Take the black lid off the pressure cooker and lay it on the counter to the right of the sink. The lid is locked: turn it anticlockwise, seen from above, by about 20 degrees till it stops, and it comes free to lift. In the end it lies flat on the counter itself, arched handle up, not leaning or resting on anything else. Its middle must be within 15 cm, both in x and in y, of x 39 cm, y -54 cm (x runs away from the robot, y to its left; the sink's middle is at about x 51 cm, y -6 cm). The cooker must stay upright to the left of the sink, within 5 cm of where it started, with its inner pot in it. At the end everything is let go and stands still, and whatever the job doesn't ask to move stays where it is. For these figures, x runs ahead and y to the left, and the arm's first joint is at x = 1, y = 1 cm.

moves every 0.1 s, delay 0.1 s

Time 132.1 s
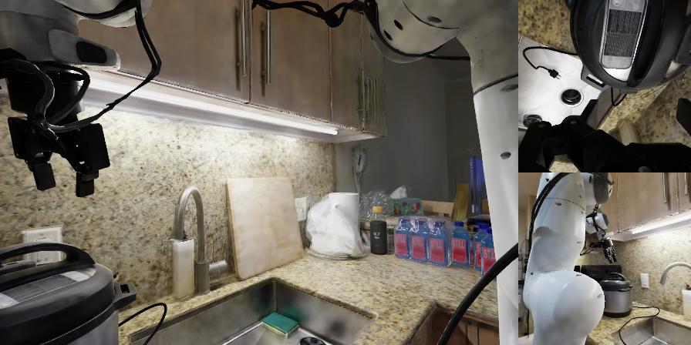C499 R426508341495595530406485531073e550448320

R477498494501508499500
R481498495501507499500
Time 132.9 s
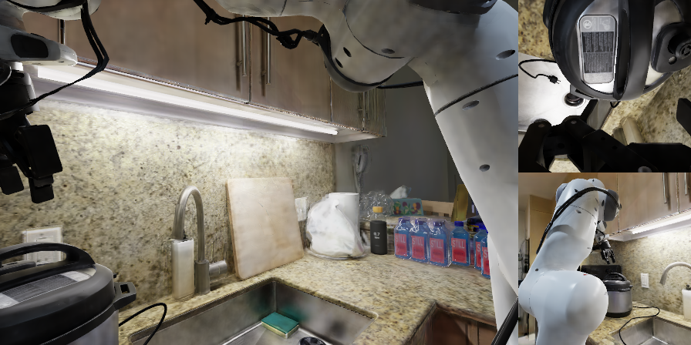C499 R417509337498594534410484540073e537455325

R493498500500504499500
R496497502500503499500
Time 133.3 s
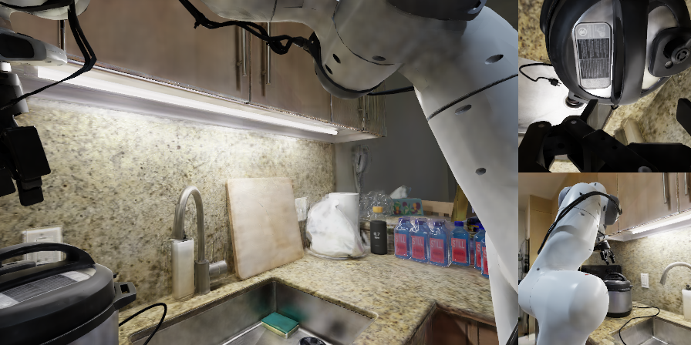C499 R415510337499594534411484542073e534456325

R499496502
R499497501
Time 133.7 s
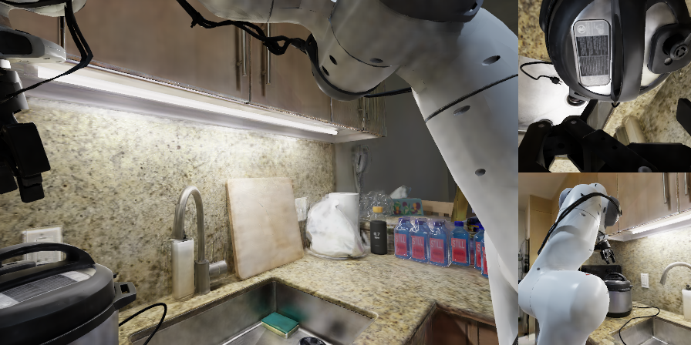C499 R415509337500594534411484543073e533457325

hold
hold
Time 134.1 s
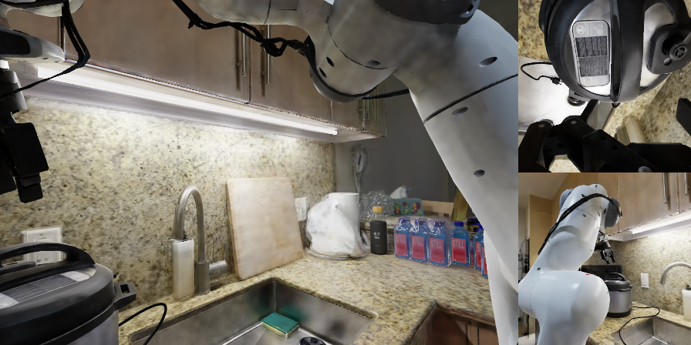C499 R414509337500594534411485544073e532457326

hold
R499514503500499500488
R496528505500498500488
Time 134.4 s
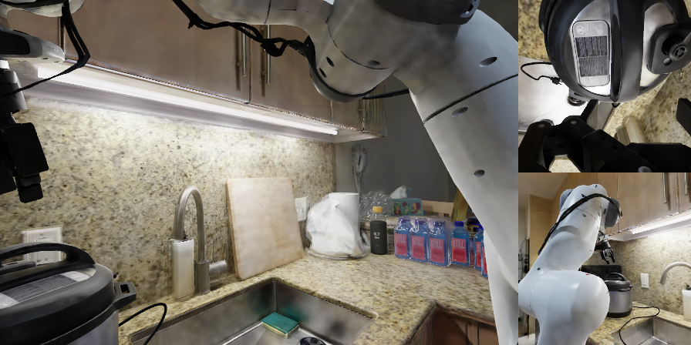C499 R414509337500594534411485544072e532457326

R494539507500497500491
R493541507500496501500
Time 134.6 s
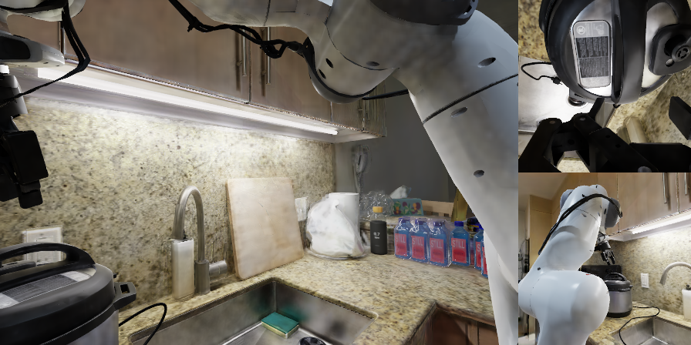C499 R414512338501594534411485544061e532458326

R494538508500497501495
R497531508501497502495
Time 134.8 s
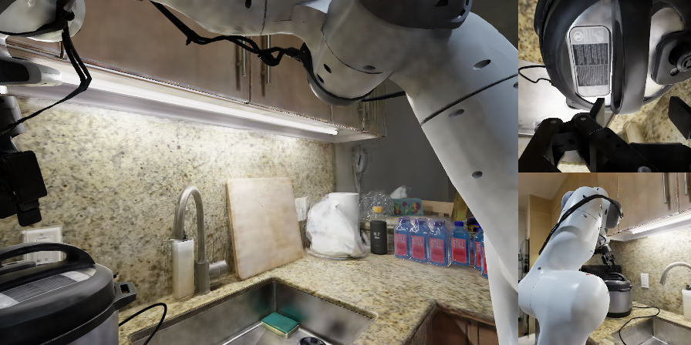C499 R413518338502594534411486543061e531459327

R498524508501498502495
R499519507501498503500
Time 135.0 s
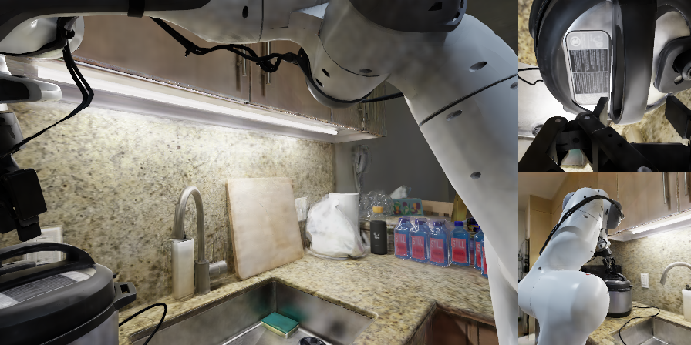C499 R413522339502594534410487542055e530459327

R500516506500498503500
R500515506500498503500
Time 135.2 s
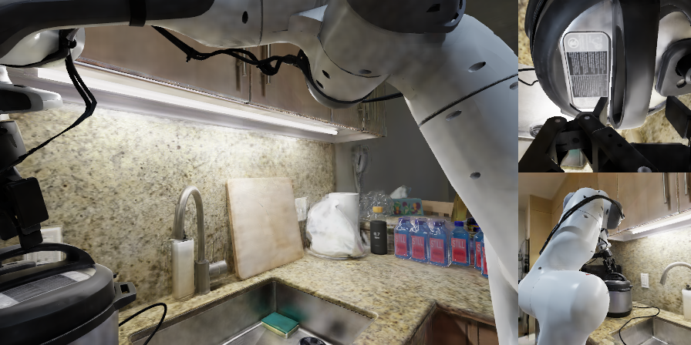C499 R412524340502594534410487542056e530459328

R501514506
R501512506
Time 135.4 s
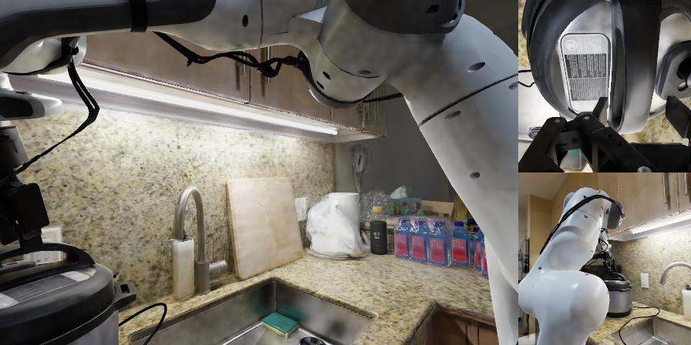C499 R412526341501594534410487541056e531459328

R501511505500499502496
R501509505
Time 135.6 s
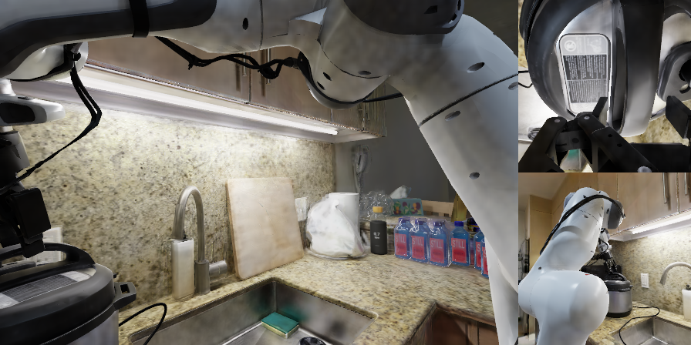C499 R412528341501594534410487541056e531459328

R500507504
R500506503500499503500
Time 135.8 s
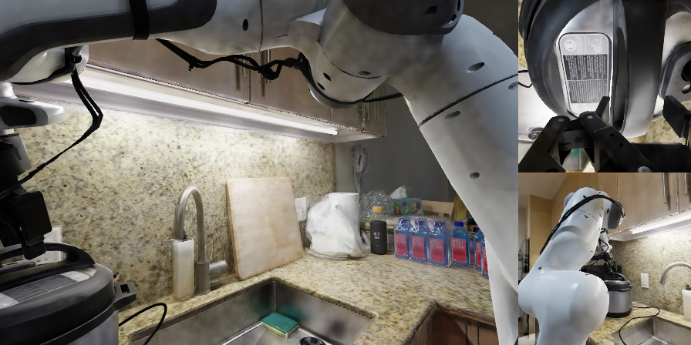C499 R413528341502594534410487541052e531459328

R500505502500498503500
R500505502500498503500
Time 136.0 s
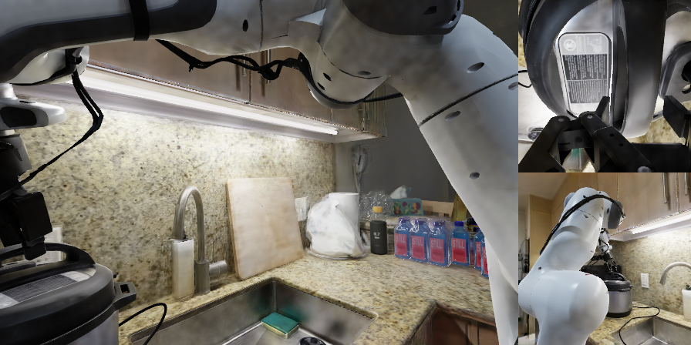C499 R412528342502594534410487541052e531459328

R501505502500499502460
R502503502501499502460
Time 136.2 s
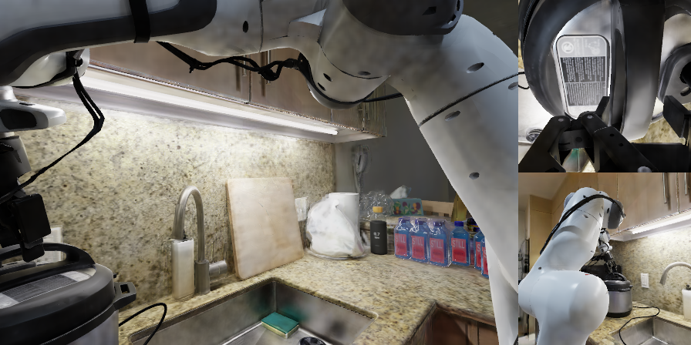C499 R412529342501594534410486541050e531459329

R503500501501499501460
R503498500501499501460
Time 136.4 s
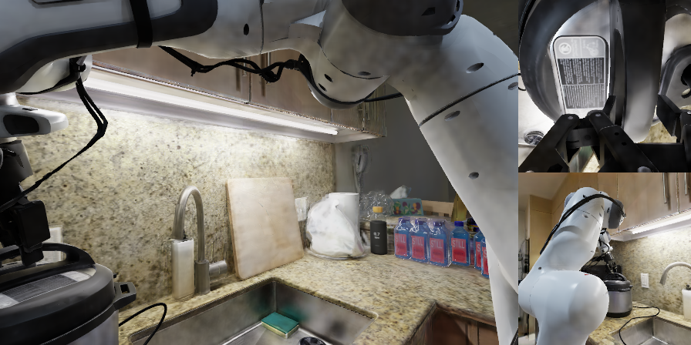C499 R412530342500594533410485541036e531459329

R503497499501500501469
R502497499500500500472
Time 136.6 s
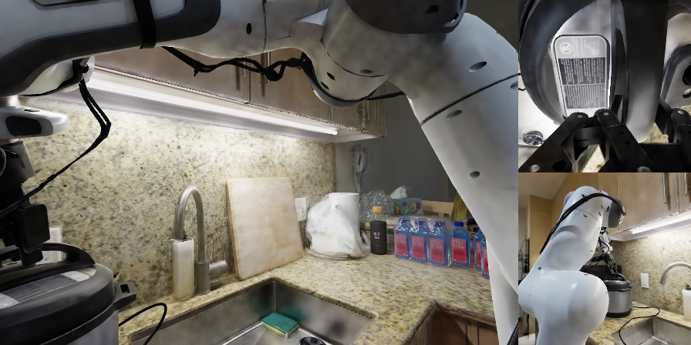C499 R412530342499594534410485540028e532458329

R502497500500500500472
R501497500500500500472
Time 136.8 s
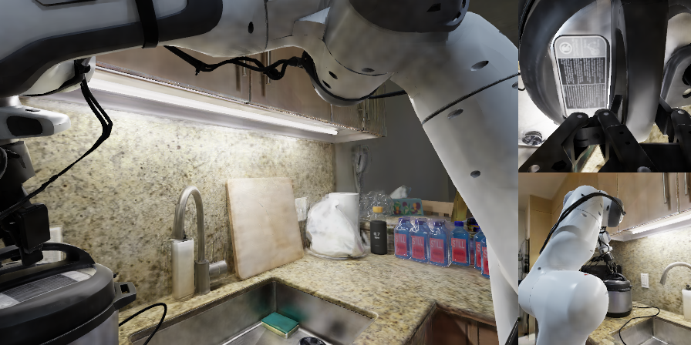C499 R412530342499594534410484540028e532458329

R501497500
R501497500
R501497500
R501497500
R501497500500496500490
R501497500500492500490
R501497500500487500490
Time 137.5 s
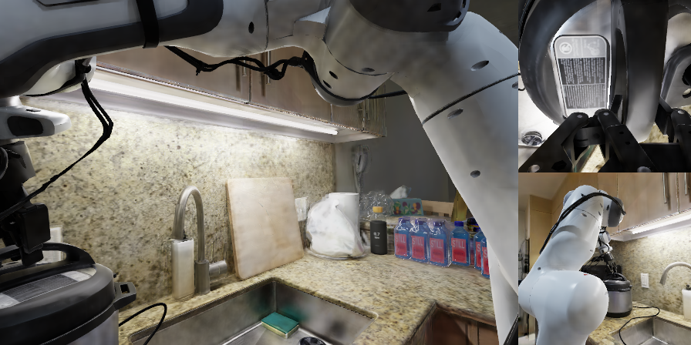C499 R412530342498594534409484539028e533458329

R500497500500482499490
R500497500500479499490
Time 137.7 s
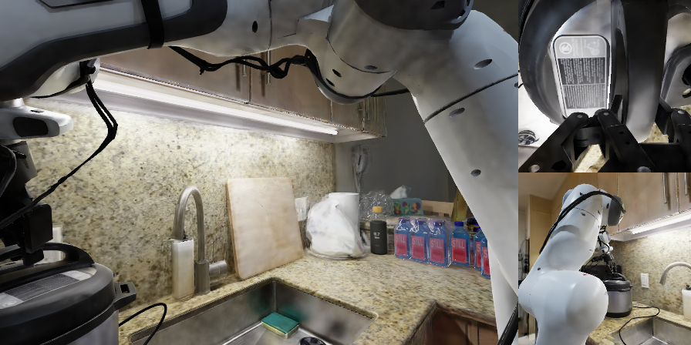C499 R412530342496594534407484534028e534457328

R500497500500478500490
R500497499499478500490
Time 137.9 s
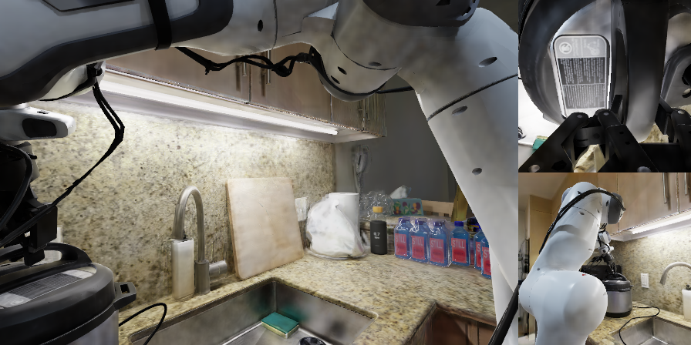C499 R412530342493594534404484525028e535456328

R500497499499478500490
R500497499499479500490
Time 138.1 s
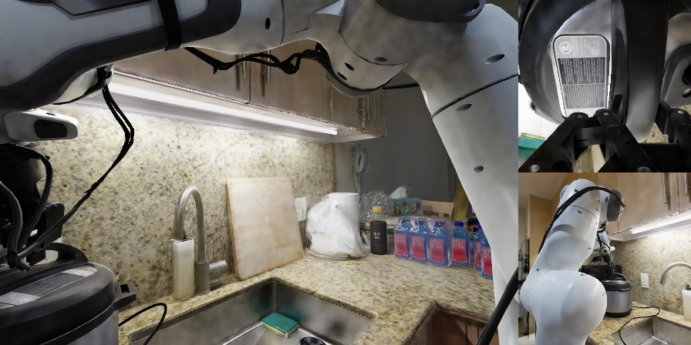C499 R412530342490594533402484515028e538455328

R500497499499481500490
R500497499499484500490
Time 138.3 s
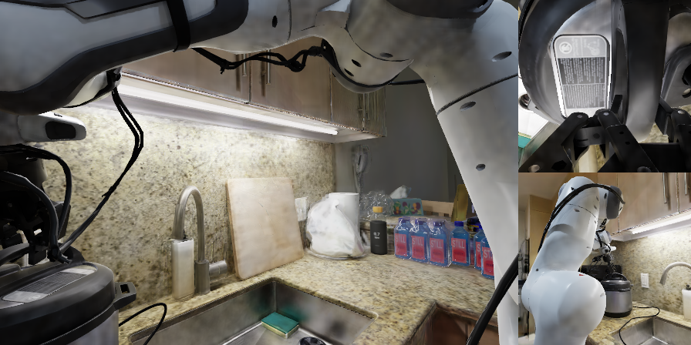C499 R412530342487594532401484505028e539454328

R501497499500486499490
R501497499500488499490
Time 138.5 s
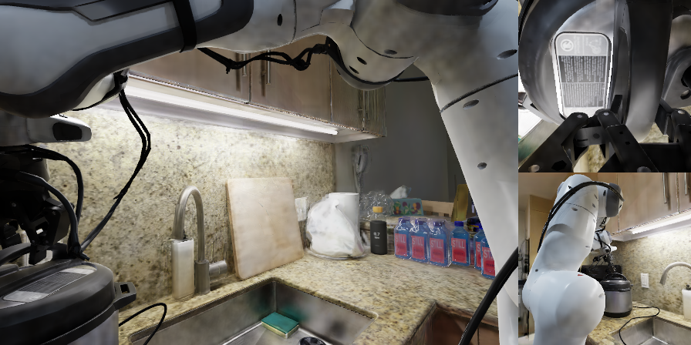C499 R411530342484594531401483500029e541453327

R501497499500491499490
R501497499500492498490
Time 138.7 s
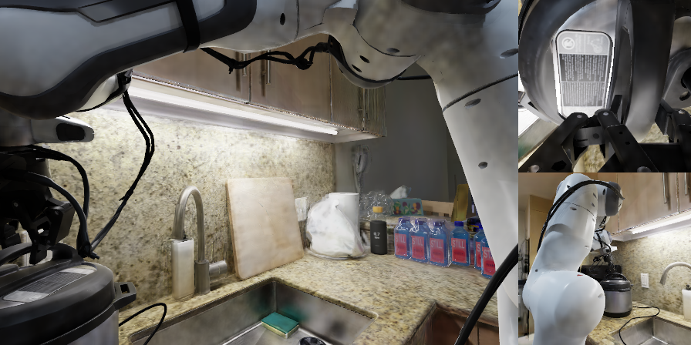C499 R411530342483594530401483498029e541453327

R501497499500493498490
R501497499500493498490
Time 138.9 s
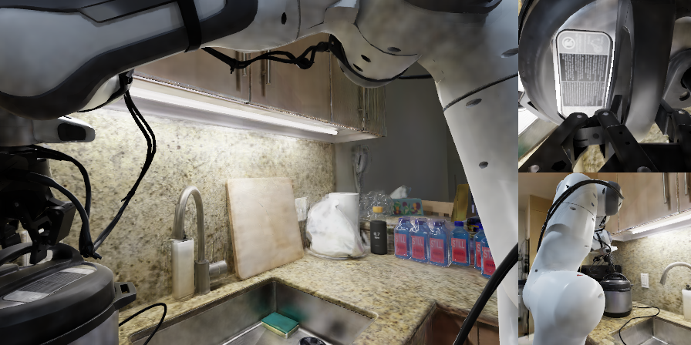C499 R411530342483594530402483497029e542452327

R501497499500493498490
R501497499500493498490
R501497499500493498490
R501493499500497498490
R501488499500502498490
R501470499500503498490
R501452499500505498490
R501453499500504498490
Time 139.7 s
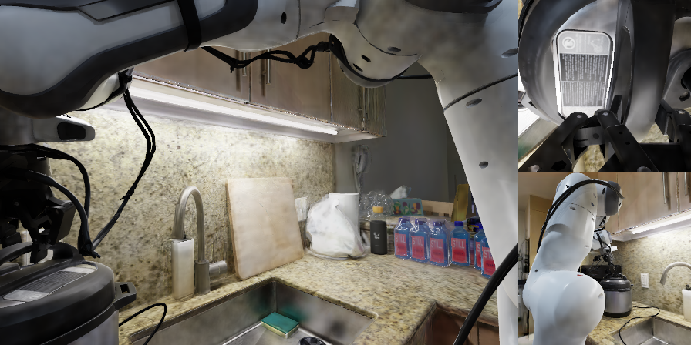C499 R412529342483594531401483498029e542452327

R501461500500503499490
R499474500
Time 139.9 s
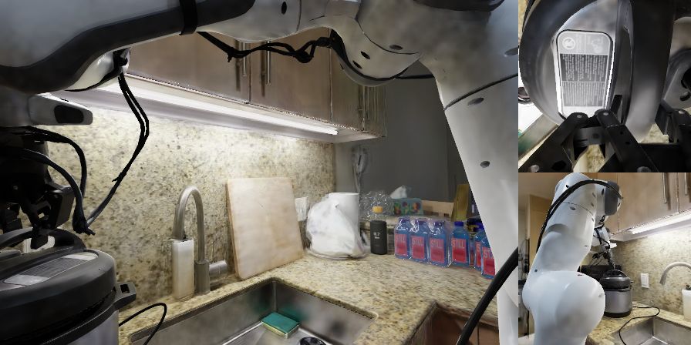C499 R413524342485594532401484500029e542452326

R496484499
R494489498
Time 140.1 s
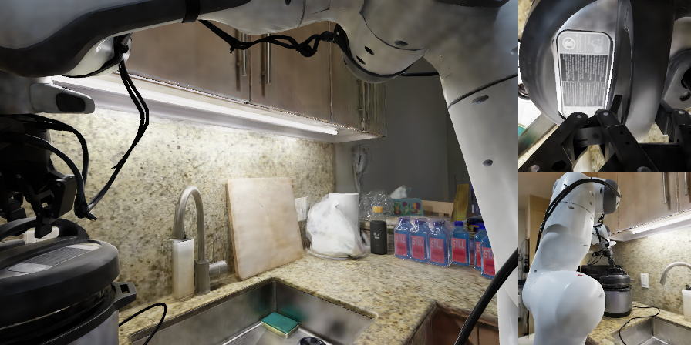C499 R413521342485593533401484501029e543451325

R493490498
R492489499
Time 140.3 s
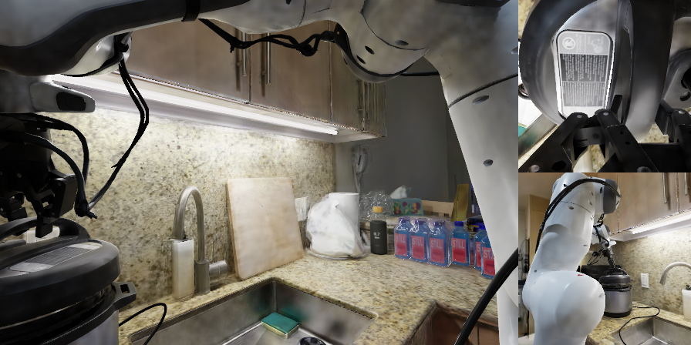C499 R414521342486593533401484502029e543451325

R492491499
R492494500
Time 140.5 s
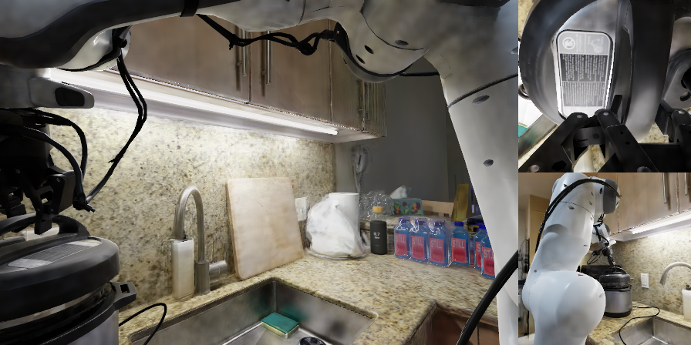C499 R413519342486593533401484502027e543451325

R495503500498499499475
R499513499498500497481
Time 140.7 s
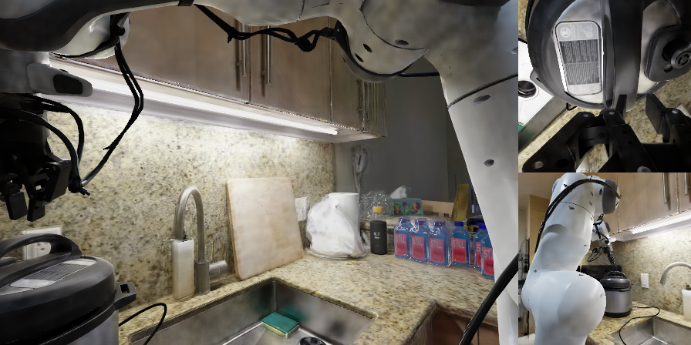C499 R412514342484593533402482501017e543452325

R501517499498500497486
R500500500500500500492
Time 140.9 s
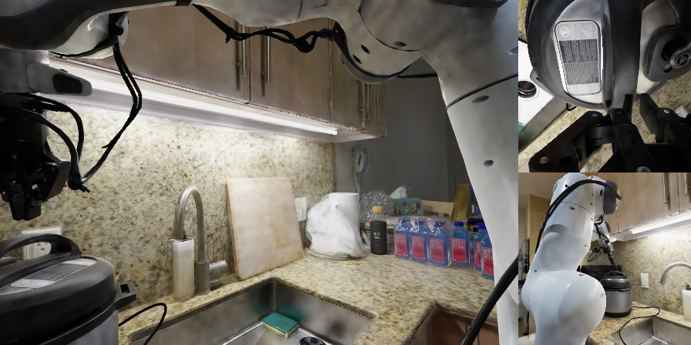C499 R412516342485594532401483501006e542452325

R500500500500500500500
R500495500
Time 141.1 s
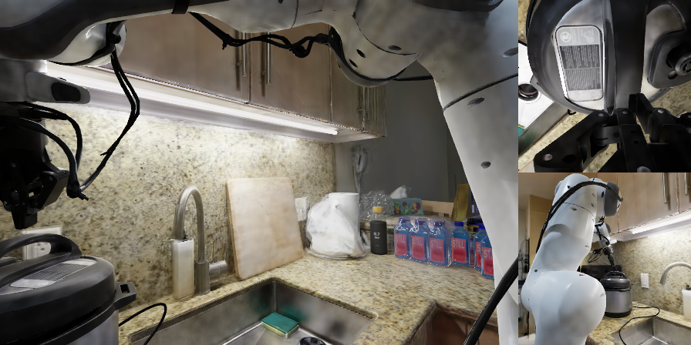C499 R411518342486594531401485501000e541453326

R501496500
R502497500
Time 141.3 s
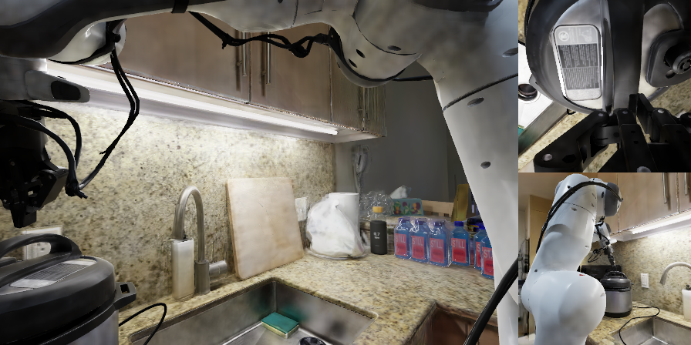C499 R411517342485594531401484501000e541453326

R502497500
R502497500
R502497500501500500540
